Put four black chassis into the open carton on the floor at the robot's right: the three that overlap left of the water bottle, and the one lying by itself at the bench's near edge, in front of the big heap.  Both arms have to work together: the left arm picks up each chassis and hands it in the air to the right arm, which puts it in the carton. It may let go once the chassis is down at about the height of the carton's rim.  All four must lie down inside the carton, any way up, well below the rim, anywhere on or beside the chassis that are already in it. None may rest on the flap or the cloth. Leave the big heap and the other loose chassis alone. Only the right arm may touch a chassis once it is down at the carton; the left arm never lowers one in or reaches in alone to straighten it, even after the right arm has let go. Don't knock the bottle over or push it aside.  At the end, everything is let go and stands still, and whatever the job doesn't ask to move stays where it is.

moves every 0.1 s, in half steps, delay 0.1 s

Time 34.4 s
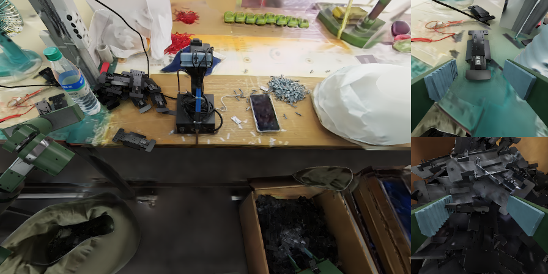C559 R612748251478571567595499532080e631644137 L391626346462564567587500549070e367630255

L498510502
L500508502
L500506502
L498508502
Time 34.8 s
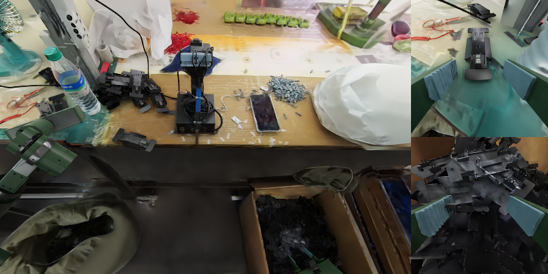C559 R612748251478571567595499532080e631644137 L391628346462564567587500549070e367631254

L498506502
hold
hold
hold
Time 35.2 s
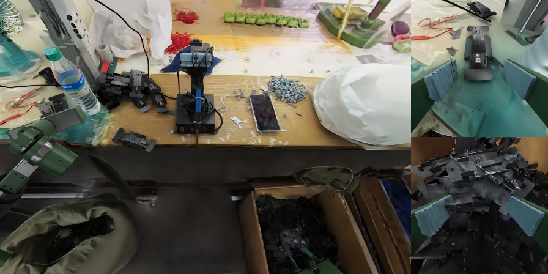C559 R612748251478571567595499532080e631644137 L391629346462564567587500549070e367631254

hold
hold
hold
hold
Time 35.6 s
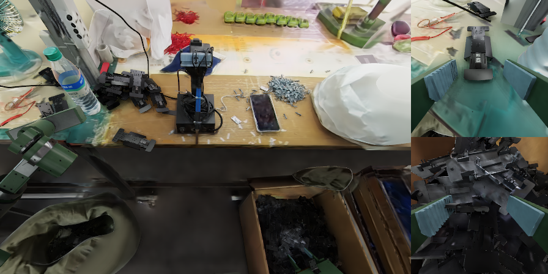C559 R612748251478571567595499532080e631644137 L391629346462564567587500549070e367631254

hold
hold
hold
R498488504500496502500 L498502498500500500460
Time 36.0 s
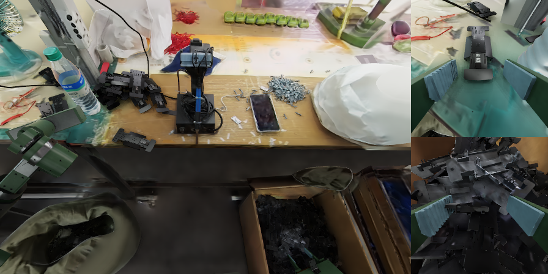C559 R612748251478571567595499532080e633643137 L391629346462564567587500549070e367631254

R492478506500494502500 L496506496500500500460
R483454511500488500500 L496504498500500500462
R475434517502480500500 L498502500498500500473
R465416522502474502500 L500502500498500500473
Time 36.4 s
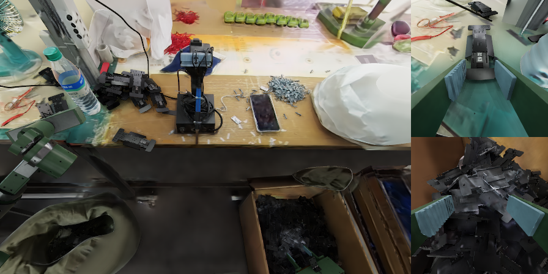C559 R608738255471570566592500540080e642639140 L390629346462563567587500549043e366631253

R461408524502474502500 L502500500500500500473
R459406526502472500500 L504490492
R457406528502472500500 L507482486
R453408528504470500500 L515464471
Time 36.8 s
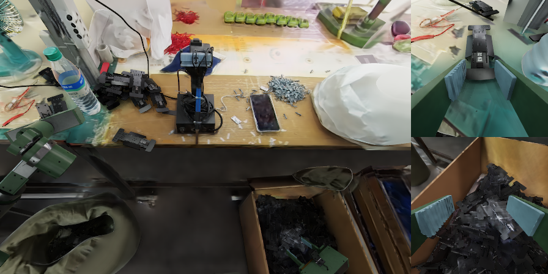C559 R598718259457569558582502557080e655631147 L390628345461564566587501550043e367630254

R450410530504472502500 L522444457
R448412529502474502500e526496545 L525436437498514500490
R444412531502472502500 L524436419496528500490
R442414531504472502500 L516448413492542502490
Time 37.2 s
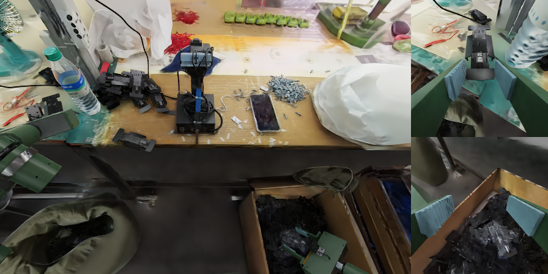C559 R586699265444567549568503573080e662629158 L396616331469565569592501540043e366628256

R440414533504472502500 L513458409490554502490
R436416533502474502500 L532472415490556502490
R434418535504474502500 L552488420490554502490
R432418535504472502500 L573506434490556500490
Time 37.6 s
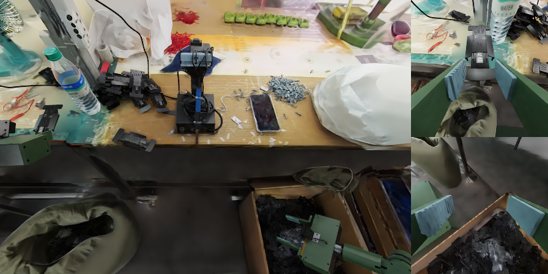C559 R573682272434565538552503586080e663633174 L403609313497571571600504499043e359626253

R430420535504472504500 L585516448490556502490e470488493
R426422536504474504500 L596524457492556502490e468486490
R424424534504474502500 L600528463494556500490
R424424534504472502500 L606532467496556498490
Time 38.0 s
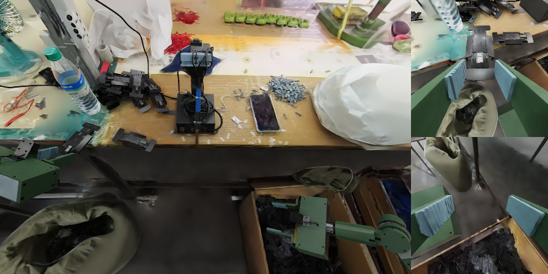C559 R557665278427563524533502595080e657641196 L423614303526575561590504457043e357626251

R424424534504472504500 L610536469498556498490
R422424534504474504500 L612538471498558498490
R422424534502472504500 L611540473498558498490
R418426532504472504500 L611540475498556498490
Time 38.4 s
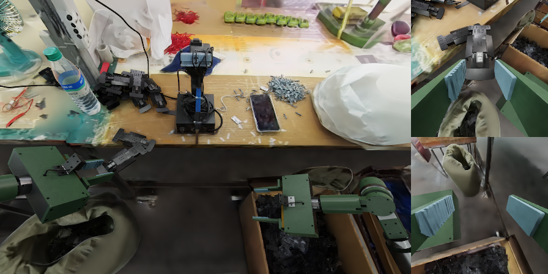C559 R541650285421561509513502599080e644645223 L447622297550575543563503422043e362631251

R414432530504474502500 L611540475496556498490
R407448523502478502500e407496602 L609538477496554498490
R403466517502482502500e406500579 L603538481498552498490
R410486508502490502500 L585530484498544498490
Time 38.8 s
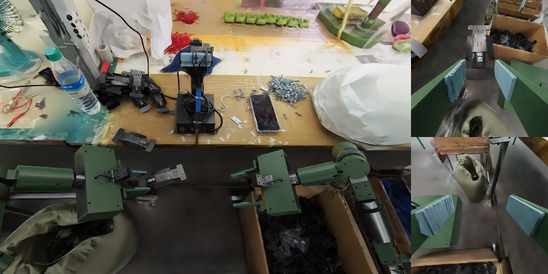C559 R522640290420560496496501600080e628645244 L471631292564575516525500403043e370634253

R420500502 L569524487498534498490
R438508499 L546516492500524500490
R450512498 L526508495500514500490
R468508498 L512502499
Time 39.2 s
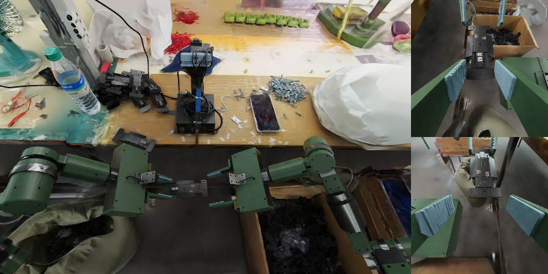C559 R508641291420559496494500600080e617646250 L481635290566575503506499400043e377634256

R482504499
R492502500
hold
hold
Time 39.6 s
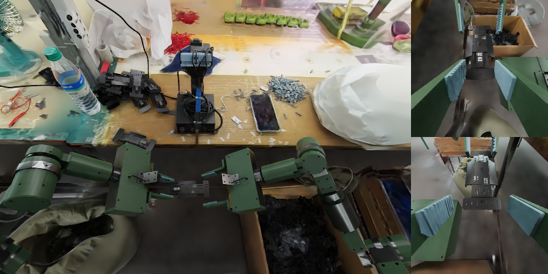C559 R505641290420559495494500600080e615646250 L481635290566575503505499400043e378633256

hold
hold
hold
hold
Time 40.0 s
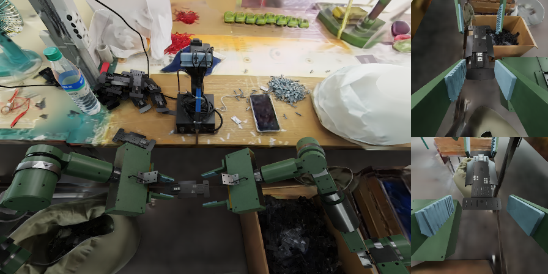C559 R505641290420559495494500600080e615646250 L482635290566575503505499400043e378633256

hold
hold
hold
R494500502500500500460
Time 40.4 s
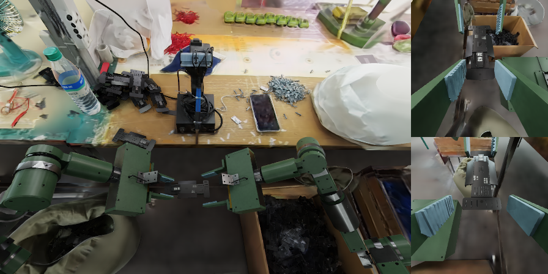C559 R505641290420559495494500600080e615646250 L482635290566575503505499400043e378633256

R488498503500500500460
R492498502500500500460
R498500500500500500466
R500500500500500500466
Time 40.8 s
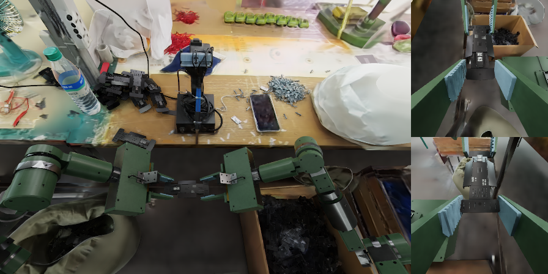C559 R504641291420560496494500600050e614646251 L481635290566575503505500400043e378633256

R500500500500500500466
hold
hold
hold
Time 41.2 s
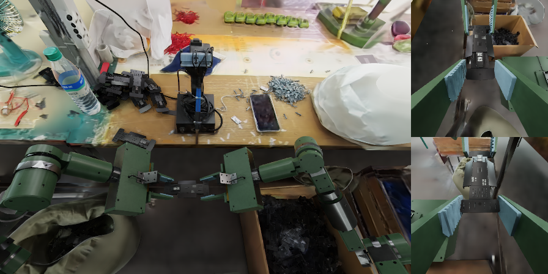C559 R504641291420560496494500600050e614646251 L481635290566575503505500400043e378633256

hold
hold
L500500500500500500528
L500500498500500500528
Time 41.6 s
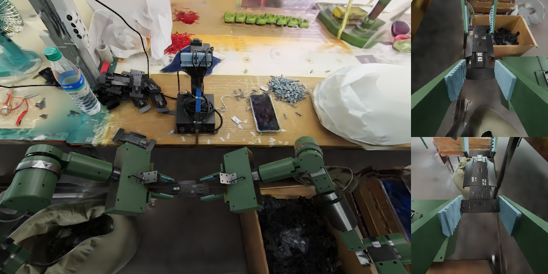C559 R504641291420560496495500600050e614646251 L482635290566575503505499400052e378633256

L500500500500500500518
hold
hold
hold
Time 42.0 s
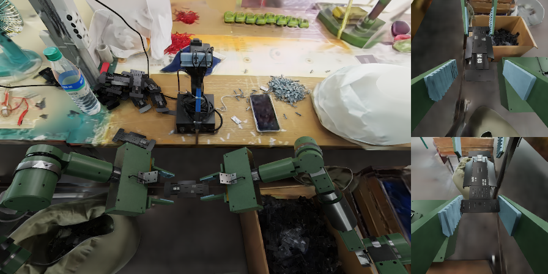C559 R504641291420560496495500600050e614646251 L482635290566575503505499400070e378633256

L492492500
L484484499
R512508499500504500490 L463466510
R524514495498508500490 L447454521
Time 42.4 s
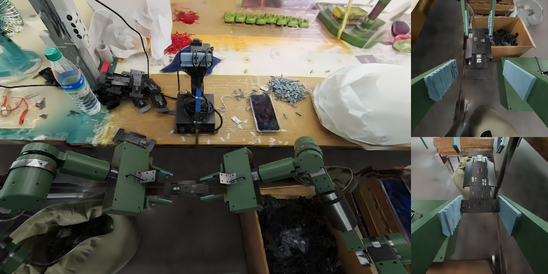C559 R504641291419559497495500600050e616647248 L478631290567575502505498400070e376630258

R553534489498516498490 L438460547502510506500
R575552484498522496490 L432470571501522512500
R597568479498526496490 L436478585501524514500
R609574477498530498490 L442484587503524514500
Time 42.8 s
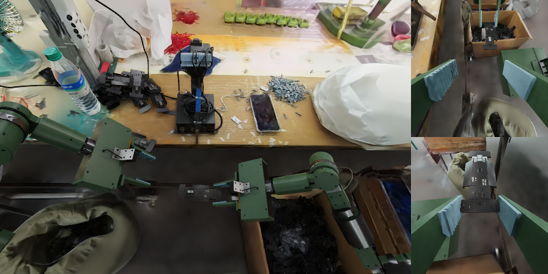C559 R519651288421561508510501599050e628650234 L464625304561579495491500400070e372617264

R615580474496534496490 L442486587501524514500
R615578474496532496490 L446486583501522514500
R614580472496532496490 L454490570501518512500
R612584471496532496490e559478355 L465488554502516508500e537454524
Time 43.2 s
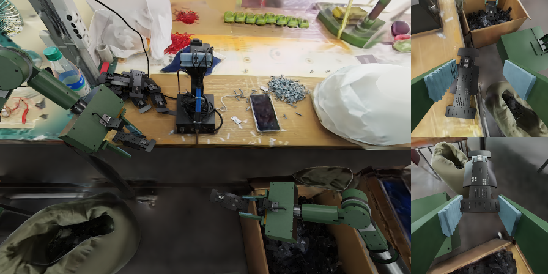C559 R543667283426562526535502594050e646650205 L452623322551585487475500403070e375603271

R608586471496532496490e547470360 L478492537502510506500e535476516
R606588469494532496490 L489496521500504504500
R604590469494532496490 L496498510
R602592469496532496490
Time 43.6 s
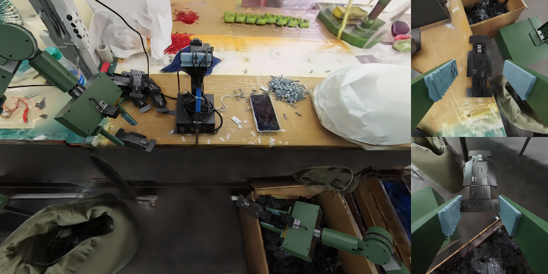C559 R566685277436565541556503583050e656643178 L448622327547587484470499405070e379598274

R596598467496532496490
R594598469496532496490 Le516516499
R590600468496532496490 Le520518499
R586604468496532498490
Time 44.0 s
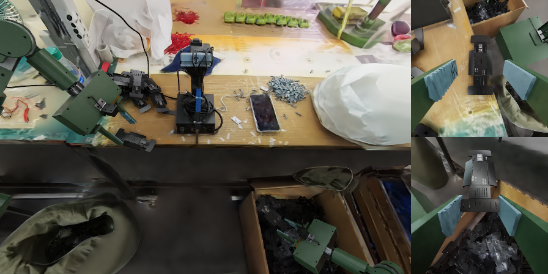C559 R586705272450568554575502566050e656637159 L449622327547587484470499405070e381598274

R578608468496532498490
R574612470496532498490e454520454
R563610473498530498490
R557612473496530498490
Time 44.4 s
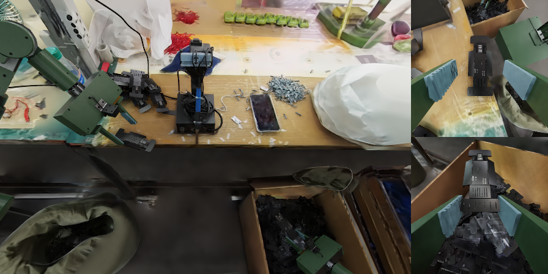C559 R603729266466570563588500547050e649639150 L448622327547587484470499405070e382599274

R545592478498526498490 Le514512499
R529576483498520498490 Le514512499
R519552489498514500490
R508528494500508500490
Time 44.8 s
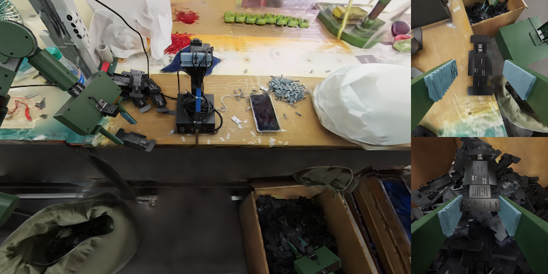C559 R611746261477571566594500533050e641644147 L448622327547587484470499405070e383600274

R504512498
hold
hold
hold
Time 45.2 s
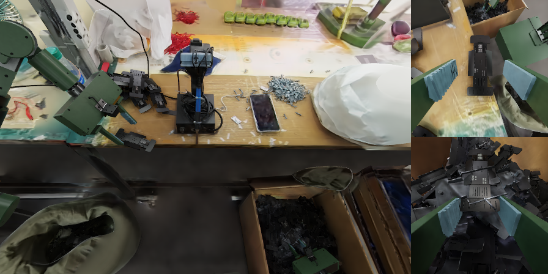C559 R611748261478571567595500532050e638646147 L448622327547587484470499405070e383600274

hold
hold
hold
hold
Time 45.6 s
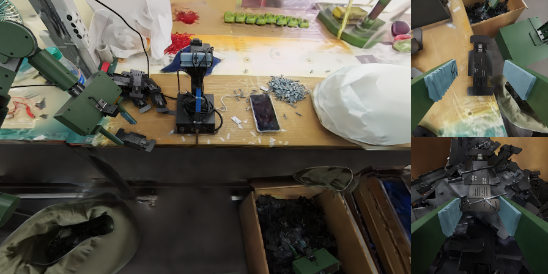C559 R611748261478571567595500532050e638646147 L448622327547587484470499405070e383600274

R500500500500500500531 L500504498
R500500500500500500531 L502506498
R500500500500500500522 L502510500
L502506500
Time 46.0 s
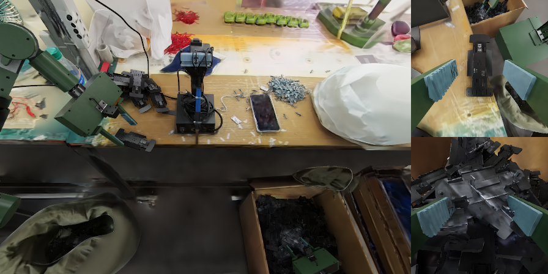C559 R611748261478571567595500532080e638646147 L448623327547587484470499405070e383601274

L502506498502502500500
L502508498
L502510498
L502506500
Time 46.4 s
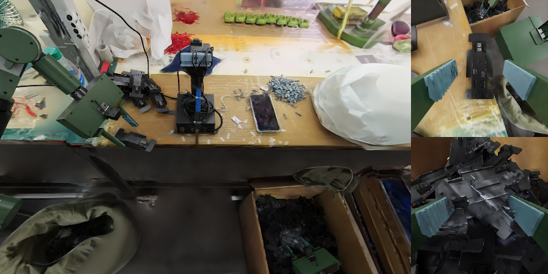C559 R611748261478571567595500532080e638646147 L449624327547587484469499405070e384602274

L502506500
L502508498e510514497
L502510498e510516497
L504508498
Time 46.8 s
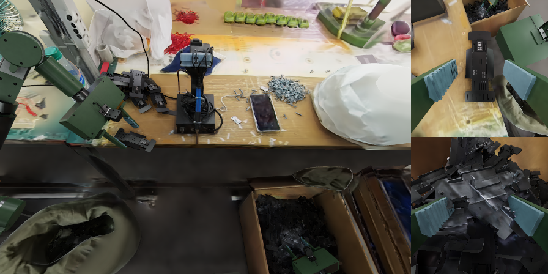C559 R611748261478571567595500532080e638646147 L450626327547587484469500405070e384604273

L502506500
L502508500
L502510498
L502508498
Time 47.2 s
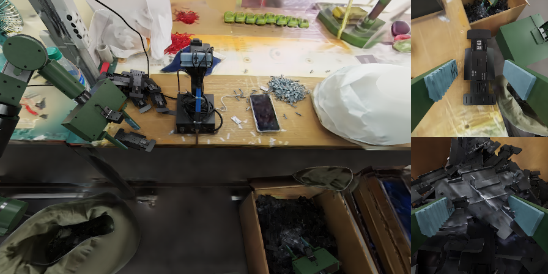C559 R611748261478571567595500532080e638646147 L450628326547587484469499405070e385605273

L502506500
L504508500
L504508498
L502506500
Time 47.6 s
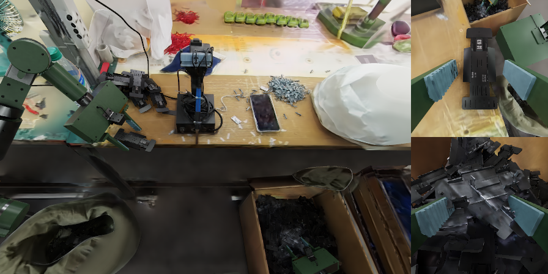C559 R611748261478571567595500532080e638646147 L450629326547587484469499405070e385606272

L502506500
L502506498
hold
hold
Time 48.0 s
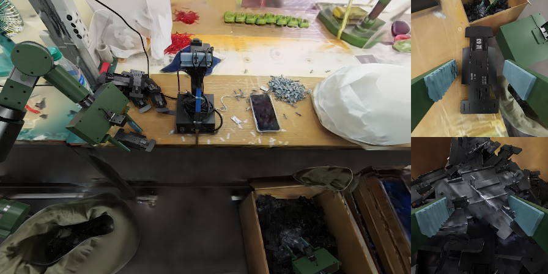C559 R611747261478571567595500532080e638646147 L451630326547587484469499405070e385607272

hold
hold
hold
hold
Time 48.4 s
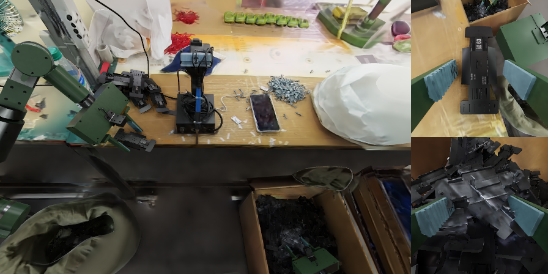C559 R611748261478571567595500532080e638646147 L451630326547587484469499405070e385607272

hold
hold
hold
hold
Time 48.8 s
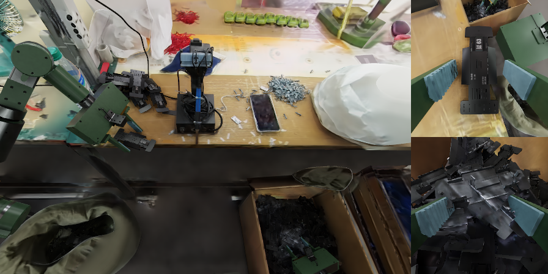C559 R611748261478571567595500532080e638646147 L451630326547587484469499405070e385607272

hold
R494488502500498500500 L500500500500500498460
R490476505500494500500 L500500500500500498460
R479446511500484500500 L500500500500500500462
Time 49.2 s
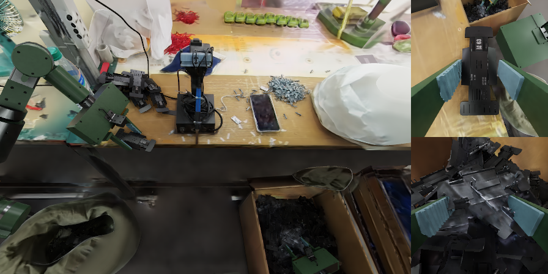C559 R610745262477571567594500533080e641644147 L451631326547587484469500405049e385607272

R469422514500478500500 L500500500500500500467
R461404518500472498500 L500500500500500500467
R455392522500468498500 L500500500500500500467
R451392524500468498500 L500490500
